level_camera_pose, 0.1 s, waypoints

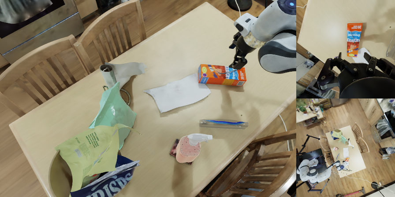R 356 746 579, -12 97 21, -11 19 -97, 88. Camera 918, 0 89 45, 100 0 0
R589686395488597521489519403088

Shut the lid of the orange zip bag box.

R589687395488597521489520403088
